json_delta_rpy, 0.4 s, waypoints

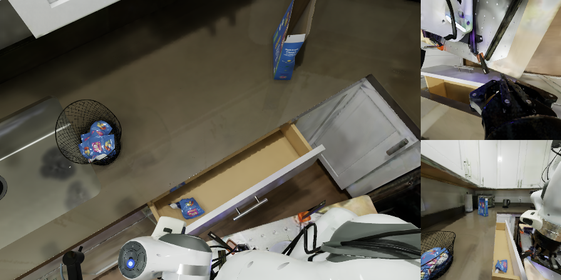R 108 263 10, 0 -29 -96, -27 92 -28, 1. Camera 33 228 1068, 34 -10 -94, -28 -96 0

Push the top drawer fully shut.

{"arm": {"position": {"x": -5.2, "y": 7.0, "z": -43.4}, "rotation": {"roll": -0.3, "pitch": 0.0, "yaw": -1.5}, "grip": 0.00}}
